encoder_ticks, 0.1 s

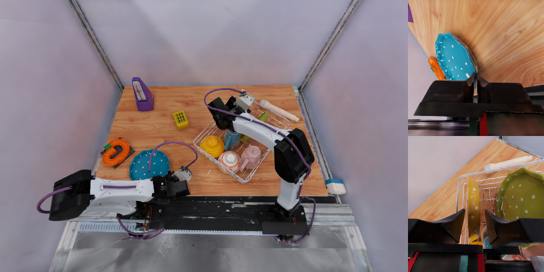R joints 40 110 86 -35 61 69, 430 -123 158, 76 -51 -41, -62 -75 -22, 55. L joints -73 66 22 -42 -42 -18, 132 225 21, 65 13 -75, -58 -56 -60, 5. Camera -113 11 855, 51 3 -86, 2 -100 -2
2499,3299,3032,1652,2737,2831,55,1213,2799,2301,1575,1570,1840,5

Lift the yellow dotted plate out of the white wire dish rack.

2500,3292,3024,1661,2740,2829,15,1226,2783,2295,1580,1594,1853,42
